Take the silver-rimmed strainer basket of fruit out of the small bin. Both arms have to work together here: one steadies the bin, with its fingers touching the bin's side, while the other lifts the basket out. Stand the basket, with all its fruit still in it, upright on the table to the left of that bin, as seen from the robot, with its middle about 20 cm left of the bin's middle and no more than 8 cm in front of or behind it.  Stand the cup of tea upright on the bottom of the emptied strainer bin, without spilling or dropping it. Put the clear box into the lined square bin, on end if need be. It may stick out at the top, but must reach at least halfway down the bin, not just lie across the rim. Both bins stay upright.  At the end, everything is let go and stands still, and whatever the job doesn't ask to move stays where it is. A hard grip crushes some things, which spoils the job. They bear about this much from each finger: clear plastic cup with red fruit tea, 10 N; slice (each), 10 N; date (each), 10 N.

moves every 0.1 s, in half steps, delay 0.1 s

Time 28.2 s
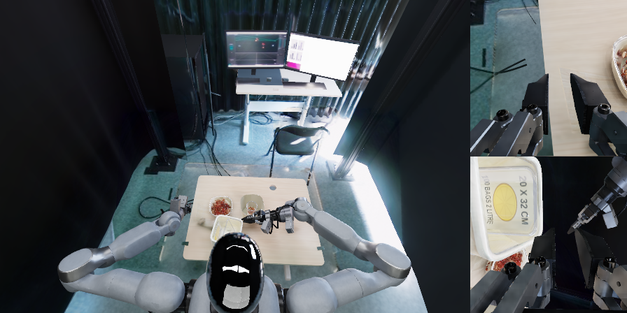C546 R510754374409542505459409509020e637704306 L431783416510566574599501486022e361709301

hold
hold
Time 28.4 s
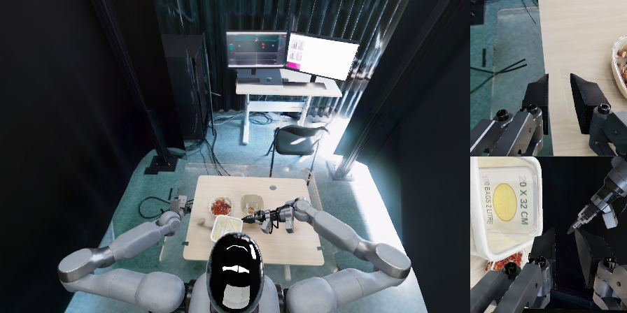C546 R510754374409542505459409509020e637704305 L431783416510566574599501486022e361709301

hold
hold
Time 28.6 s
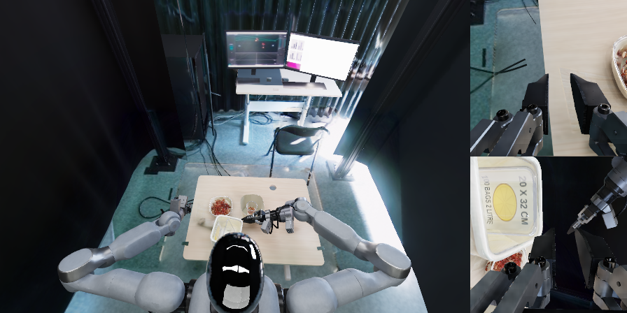C546 R510754374409542505459409508020e637704305 L431783416510566574599501486022e361709301

hold
hold
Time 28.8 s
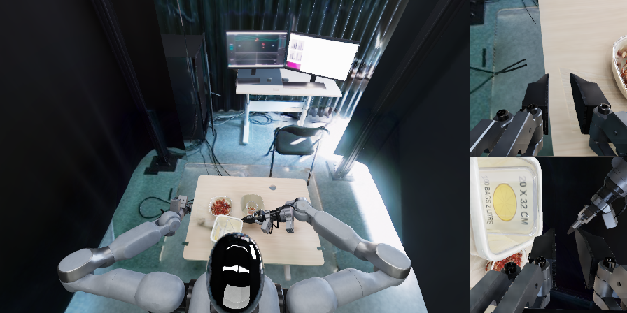C546 R510754374409542505459409508020e637704305 L431783416510566574599501486022e361709301

done
